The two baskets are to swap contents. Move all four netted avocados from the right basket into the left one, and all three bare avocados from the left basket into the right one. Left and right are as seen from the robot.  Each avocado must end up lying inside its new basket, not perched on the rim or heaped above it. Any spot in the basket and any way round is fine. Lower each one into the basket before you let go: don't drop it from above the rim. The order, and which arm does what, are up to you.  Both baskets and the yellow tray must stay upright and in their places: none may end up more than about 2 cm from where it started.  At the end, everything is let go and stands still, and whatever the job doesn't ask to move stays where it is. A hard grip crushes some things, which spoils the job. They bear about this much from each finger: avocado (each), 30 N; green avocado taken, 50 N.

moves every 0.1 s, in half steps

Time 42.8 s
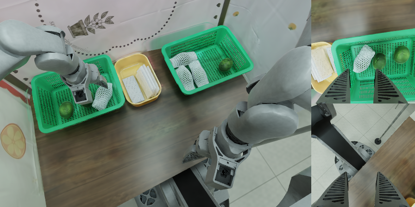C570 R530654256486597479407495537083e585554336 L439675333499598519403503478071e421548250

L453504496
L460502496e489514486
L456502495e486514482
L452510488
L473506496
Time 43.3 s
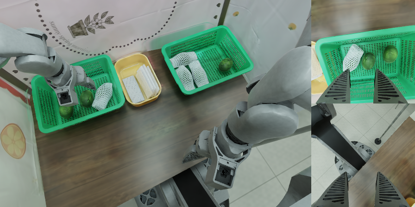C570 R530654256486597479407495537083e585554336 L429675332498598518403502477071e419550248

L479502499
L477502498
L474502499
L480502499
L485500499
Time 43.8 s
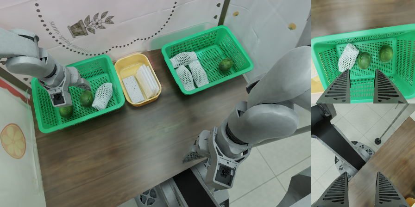C570 R530654256486597479407495537083e585554336 L424675331498598518403502477071e418551247

L485500499
L485502499
L487502500
L487502500
L488500501
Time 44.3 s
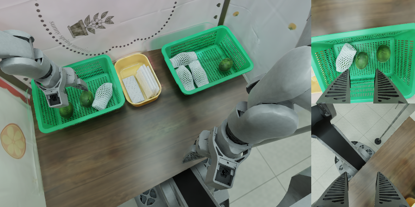C570 R530654256486597479407495537083e585554336 L421675331498598518403502477071e418551246

L493500501
hold
hold
hold
hold
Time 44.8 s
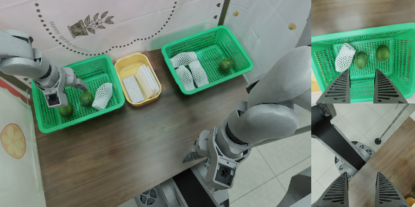C570 R530654256486597479407495537083e585554336 L421675331498598518403502477071e418551246

hold
hold
L503522499504500500500
L507544499509500500500
L510560502515500496500
L508564506518500495500
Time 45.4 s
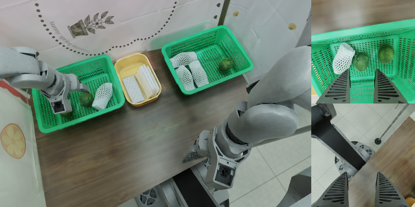C570 R530654256486597479407495537083e585554336 L421684332498597526402504479071e415556242

L506558505513498495500
L506552505510498498500
L504546506
L505542503
L502534505
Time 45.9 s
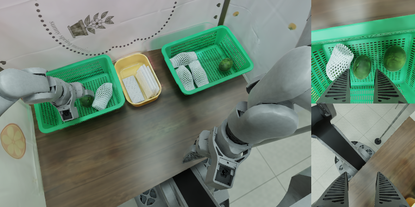C570 R530654256486597479407495537083e585554336 L422695333499595531403506478071e414562240

L502530505
L500532504e502526510
L498534504e502526510
L499536497
L499530502
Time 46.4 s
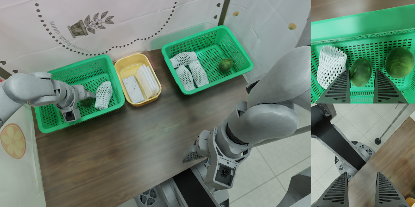C570 R530654256486597479407495537083e585554336 L421702334499595531403506478072e414567243

L498516504500500500495
L498508499500500500495
L498502499500500500492
L498502499500500500492
L496502498499498502492
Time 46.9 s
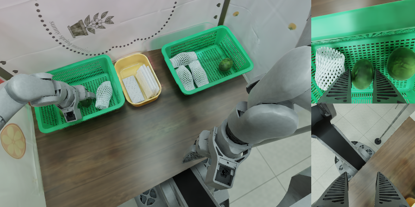C570 R530654256486597479407495537083e585554336 L422703334500595531403507478064e414567243

L496502498499498502495
L496502498500500500495
L500480500500500500506
L502458501
L513426506
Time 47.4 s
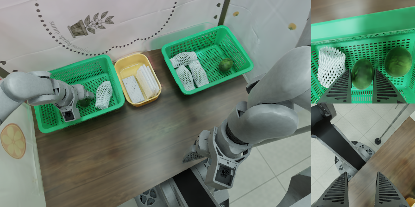C570 R530654256486597479407495537083e585554336 L421698333499595531403506478064e414565242

L519406511
L526398515
L532398517e497470483
L537400520e501474489
L541414511
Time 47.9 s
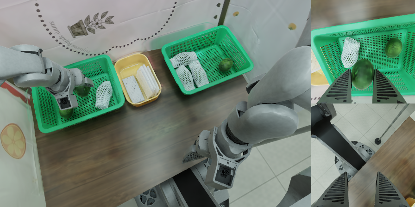C570 R530654256486597479407495537083e585554336 L428675336499595531403506477064e414557239

L527446508
L514474509
L506494501
L506494501
L506494501
L506496501
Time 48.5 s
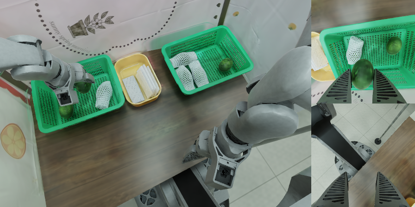C570 R530654256486597479407495537083e585554336 L430671337499595531403506478064e414555239

L504498502
L504498502
hold
hold
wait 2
L527500508
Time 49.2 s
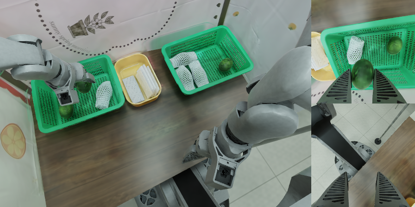C570 R530654256486597479407495537083e585554336 L430670338499595531403507478064e414555239

L555500519
L570500529503502499500
L570502529503504499500
L568502525503504499500
L569502526505506498500e508518526
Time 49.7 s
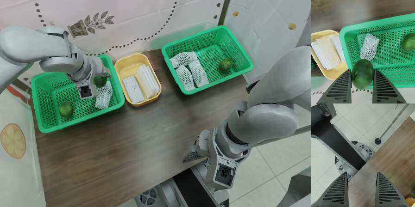C570 R530654256486597479407495537083e585554336 L447669344501594533402507481064e417555246

L571504527505508498500e509522524
L566512520503506499500
L565508522504508500500
L569504526507510499500
L565504526507510499500
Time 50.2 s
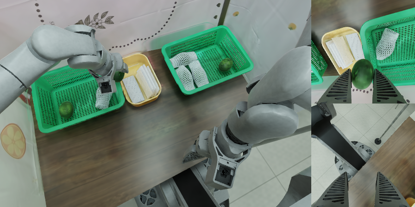C570 R530654256486597479407495537083e585554336 L464670349504593537401509488064e420558253

L567502527508510497500
L570502529510510498500
L569502528509508500500
L569502528507508499500e516526527
L568502530509510500500e518530528
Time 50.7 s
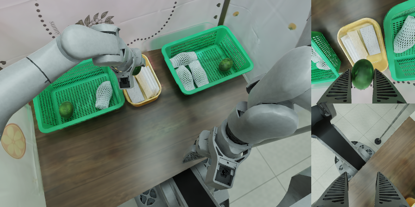C570 R530654256486597479407495537083e585554336 L481669356509590543401511497064e424561259

L563512521507510499500
L566508525507510499500
L570502529509510500500
L569500528509508500500
L569500528508508497500
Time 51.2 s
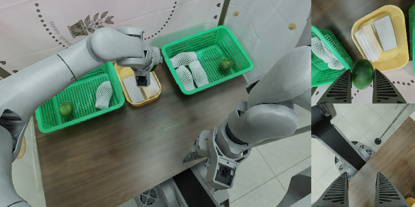C570 R530654256486597479407495537083e585554336 L496670361512588546401511505064e429565265

L567500532509508500500
L566502529509508500500e529526527
L569502528509508500500e529530527
L568508525509510500500
L568504525509510500500
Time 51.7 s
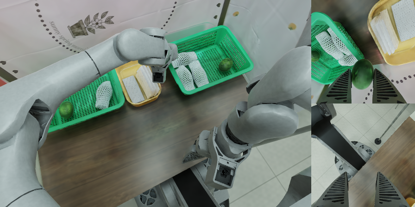C570 R530654256486597479407495537083e585554336 L512670368516584551401510514064e436570272

L569500526509508500500
L573500528509508500500
L569502526509508500500
L569504528509508500500
L571506527509510500500
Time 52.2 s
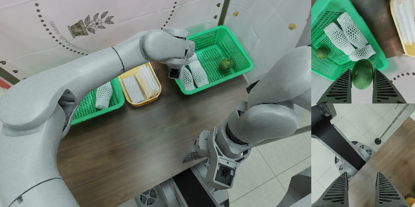C570 R530654256486597479407495537083e585554336 L530670375520580556403509522064e447572280

L569506526509508500500e542526520
L568508525509508500500e542528518
L571516523509508500500
L569516522509510500500
L568520524507508499500
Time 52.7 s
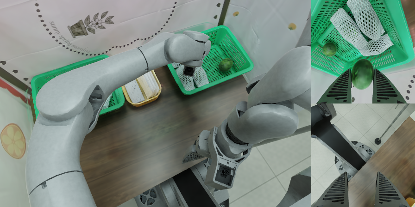C570 R530654256486597479407495537083e585554336 L546672381524576560405507530064e459577284

L568526525507506499500
L565526522507506499500
L559536519506504501500
L555548519
L554550517503504499500
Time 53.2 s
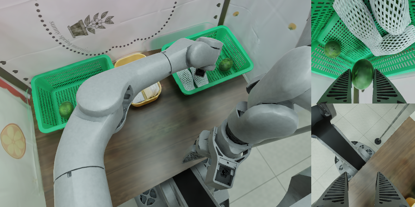C570 R530654256486597479407495537083e585554336 L558680385525574562406505533064e472582287

L541556513
L526566510
L520558505e536544490
L514548502e525540490
L507556494
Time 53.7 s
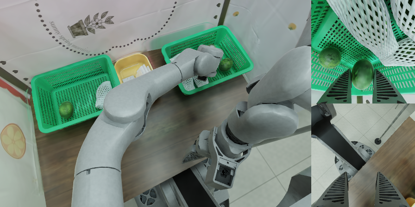C570 R530654256486597479407495537083e585554336 L565694388527573563406505534064e483590286

L503546495
L503530499
L504514502503500499514
L503506504503500499514
L501500503502500501509
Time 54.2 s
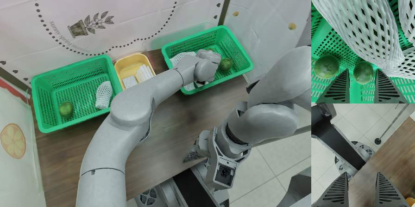C570 R530654256486597479407495537083e585554336 L565699387527573563406505534076e485593285

hold
hold
hold
L495486496
L494468490
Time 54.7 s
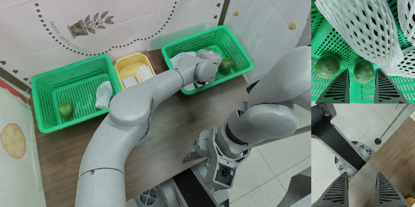C570 R530654256486597479407495537083e585554336 L565699387526573563406504534076e485593285

L490456484498498499500
L487454481496494500500
L485456471491486500500
L486460464487480500500
L487468452484474501500
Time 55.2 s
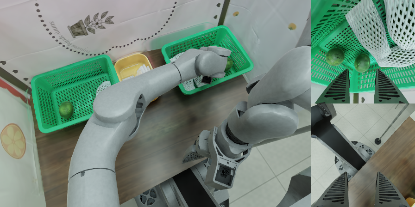C570 R530654256486597479407495537083e585554336 L561687381518577561403506522076e478590286

L486472445483470503500
L493480439484472501500
L499488446487476500500
L499494455489480499500
L504496473494488499500
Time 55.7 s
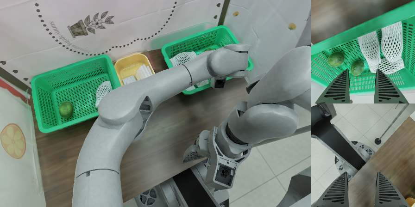C570 R530654256486597479407495537083e585554336 L557683369504584555400504500076e479591285

L504498478496490498500
L500498476496490500500
L501500474494490499500e510476507
L503500479496490498500e511468510
L498488495500492500500
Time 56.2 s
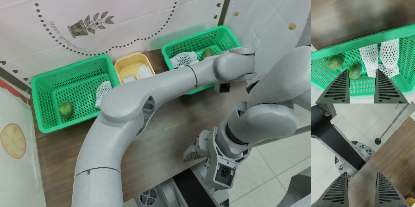C570 R530654256486597479407495537083e585554336 L557684365499585552400504492076e481589286

L500492491498494499500
L502498487497494501500
L502498487497494501500e513468506
L500498487497494501500e512462508
L499488502
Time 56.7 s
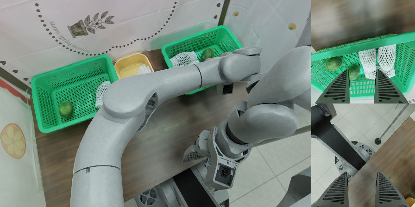C570 R530654256486597479407495537083e585554336 L556683362495586551401502486076e484585287

L504494500
L504500497
L504500497
hold
hold
hold
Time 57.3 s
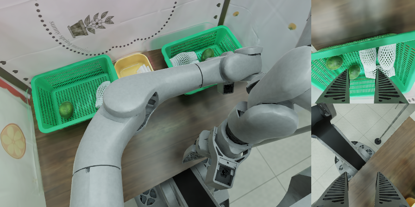C570 R530654256486597479407495537083e585554336 L556682362495586551401503486076e484584287

hold
hold
L482504516498492495495
L461510530496482489495
L457528535495474487500
L468546529495472487500e512504499
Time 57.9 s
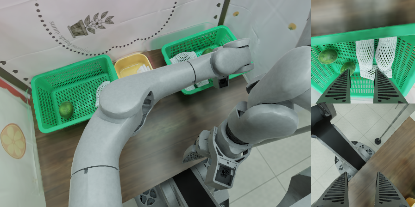C570 R530654256486597479407495537083e585554336 L550686367495588548404509474071e482585287

L486552520497482492500e527498499
L493538523501492498500
L502534514
L505536504
L510532494
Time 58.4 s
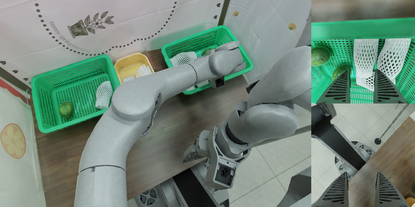C570 R530654256486597479407495537083e585554336 L549696371494588547406512467071e488587286

L511530485
L516528476
L516526470
L517520468
L515514469e503502499
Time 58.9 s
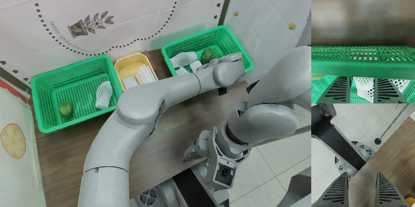C570 R530654256486597479407495537083e585554336 L553701365495588547406511468071e490591285

L506506483500500500495e502496501
L503498495500500500495
L499498502500500500492
L500500500500500500492
L500500500500500500492
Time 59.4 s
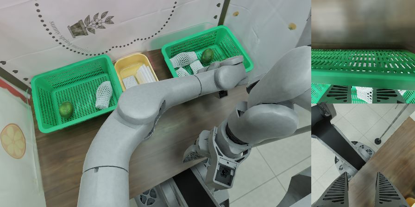C570 R530654256486597479407495537083e585554336 L554702363494588547406511468063e490590285

L500498500500500500492
L500498500500500500495
L500500500500500500495
L498484504500500500506
L497466507
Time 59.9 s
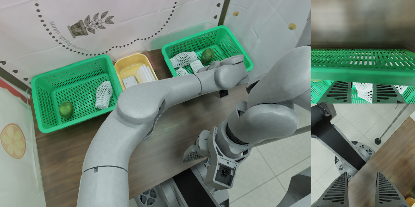C570 R530654256486597479407495537083e585554336 L554700364495588547406511468063e489589285

L491458509
L490458506
L490458506
L490456506e489458508
L484440506e482444509
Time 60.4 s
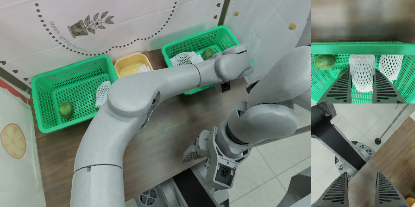C570 R530654256486597479407495537083e585554336 L552690364495589546406511468063e486582287

L481418513
L472398511
L468390507
L477430507e478438500
L487476505e496462500
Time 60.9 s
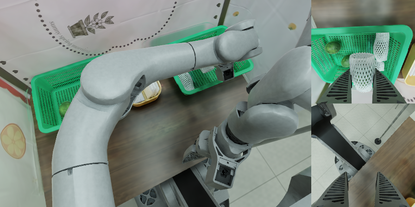C570 R530654256486597479407495537083e585554336 L547671365495589546406511468063e479569288

L497490507
L502496501
hold
hold
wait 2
L470500497
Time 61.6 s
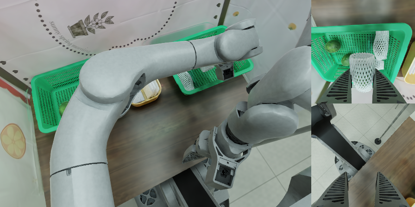C570 R530654256486597479407495537083e585554336 L547670365495588547406511468063e478566288

L441500494500502500500
L450500498
L447498499501506503500e466454493
L438498495499510502500e457440488
L421484502501508503500
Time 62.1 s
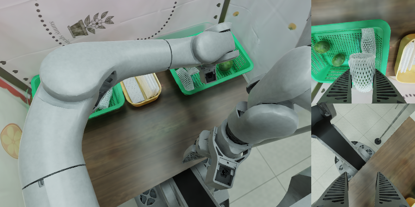C570 R530654256486597479407495537083e585554336 L533671363496589546405511472063e467560286

L420490500501514503500
L421498494498518504500
L420496495498518504500e442460473
L422494496498520504500e448458471
L422490496498522504500
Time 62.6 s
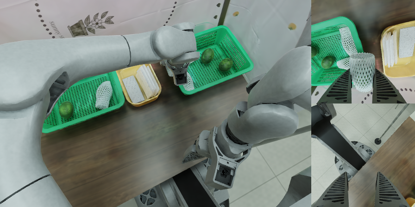C570 R530654256486597479407495537083e585554336 L515671361502590544401509487063e452552280

L422492496500522504500
L420494495500522504500
L421496494500522504500
L421496494500522504500
L422496492498522504500e451496463
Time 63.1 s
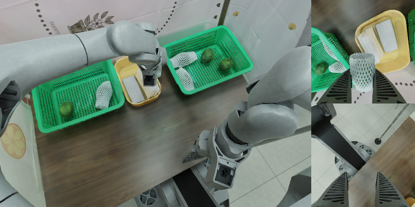C570 R530654256486597479407495537083e585554336 L499670359508590543400506505063e441547272

L419496493498522504500e452500462
L418500492498520504500
L419502488500520504500
L418500492501520503500
L420500491501520503500
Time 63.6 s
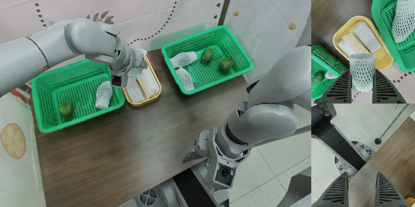C570 R530654256486597479407495537083e585554336 L480670357515590540404505527063e431546263

L416500491500520504500
L417498489500520504500
L418498492501518503500e472506467
L418500490501520503500e472510467
L417506487501520503500
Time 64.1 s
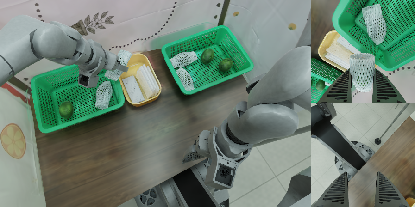C570 R530654256486597479407495537083e585554336 L462670354521590538411502545063e424547255

L420506486501518503500
L421504494504518502500
L421504498506520501500
L422508496504520502500
L426514498504518502500
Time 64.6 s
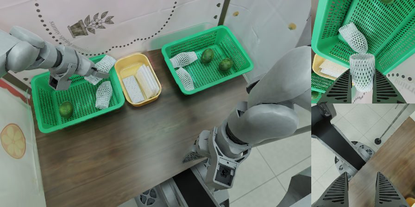C570 R530654256486597479407495537083e585554336 L443672351527590535420501561063e421549251

L426520498505516503500
L428528492504516502500
L435538491502514501500
L441550494502510501500e495548511
L448558493502508501500e498552513
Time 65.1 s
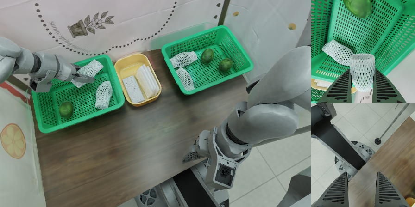C570 R530654256486597479407495537083e585554336 L428680350531589534428498570063e420557252

L462570491
L473578492500504500500
L484572492
L492566494
L499560497
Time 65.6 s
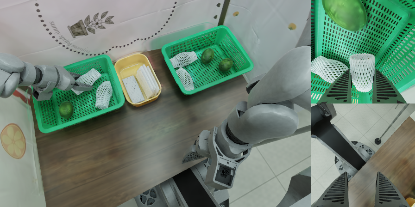C570 R530654256486597479407495537083e585554336 L423694349532588534430498571063e422567257

L499550497
L498536499
L497520501501500503514
L497508501501500503514
L497504501499500502509
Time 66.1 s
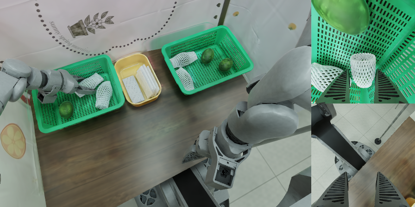C570 R530654256486597479407495537083e585554336 L423701349532588534430498571075e423572259

L496502500
L496504498
L496504498
L491484496
L491466491
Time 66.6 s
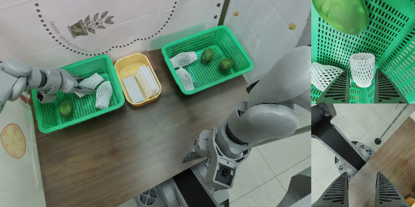C570 R530654256486597479407495537083e585554336 L423699349532589534430498571075e422570258

L485444484497494501500
L481434480495488502500
L475438477490476502500
L474448475486466502500
L472464465486462502500
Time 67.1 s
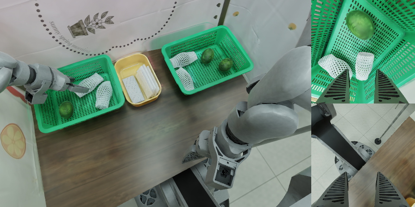C570 R530654256486597479407495537083e585554336 L418687342525592531418503557075e419559250

L472470462488460503500
L470480457488460503500
L471482458488462503500
L472488456488462503500
L473492454489462504500
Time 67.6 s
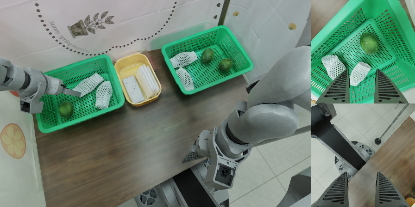C570 R530654256486597479407495537083e585554336 L411683333512595527403504526075e416553243

L472496451489460504500
L475498455491464505500
L483500470494478504500
L488500474497486501500
L490500475497488501500
